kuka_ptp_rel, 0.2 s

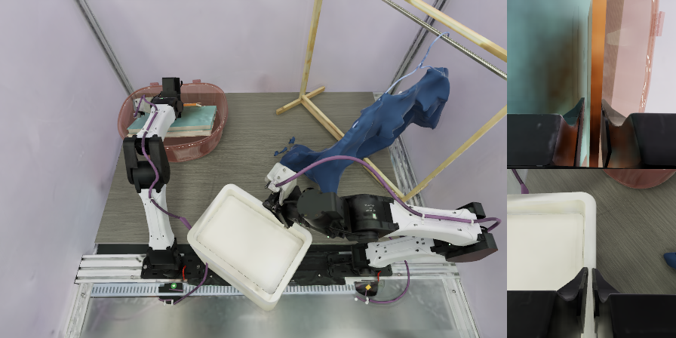R joints 86 61 72 -39 29 13, 95 -2 315, 53 74 -41, 82 -57 2, 7. L joints 0 128 109 -28 -32 -92, 597 365 123, 57 53 -62, 72 3 69, 12. Camera -171 22 956, 49 1 -87, -1 -100 -2

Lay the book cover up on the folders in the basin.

R: GRIP(6.9)
L: PTP_REL {A1 0.00, A2 0.23, A3 0.64, A4 -0.80, A5 0.01, A6 -0.35}
L: GRIP(0.0)
